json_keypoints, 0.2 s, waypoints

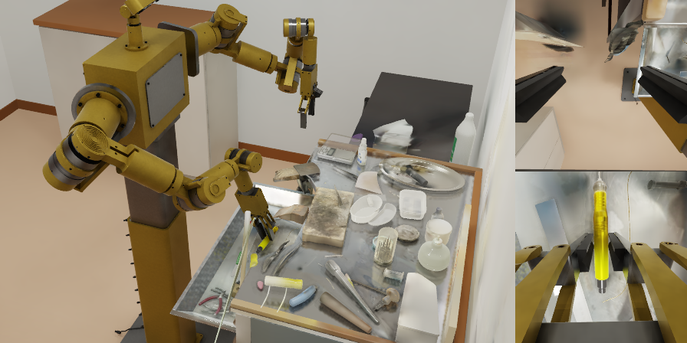R 337 76 -201, 24 21 -95, 97 -13 21, 21. L 353 481 39, 2 -1 -100, -1 -100 1, 91. Camera 867 -1473 1190, -28 78 -56, 94 34 0
{"right": {"points": [308.5, 50.0, -87.3, 317.3, 78.4, -205.4, 356.6, 73.1, -196.7]}, "left": {"points": [350.5, 482.3, 158.7, 352.5, 425.9, 39.2, 353.1, 536.8, 38.3]}}

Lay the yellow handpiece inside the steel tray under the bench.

{"right": {"points": [307.6, 49.8, -90.8, 307.4, 79.2, -210.8, 364.9, 71.5, -198.2]}, "left": {"points": [350.4, 482.3, 158.6, 352.4, 425.9, 39.1, 353.0, 536.9, 38.2]}}
